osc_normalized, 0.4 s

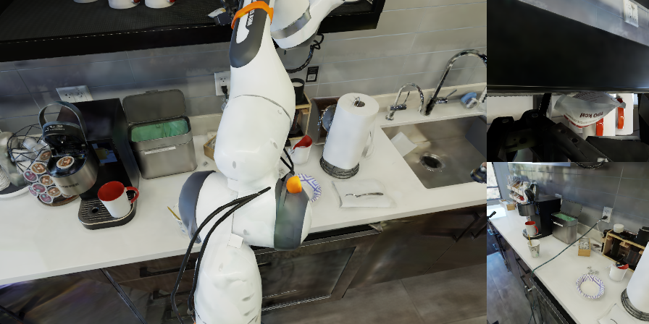R 734 -81 665, 69 59 -42, -64 77 3, 87. Camera -137 -14 1008, 68 -8 -73, -13 -99 -1

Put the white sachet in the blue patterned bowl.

[0.005, 0.003, -0.001, 0.003, -0.005, -0.005, -0.08]
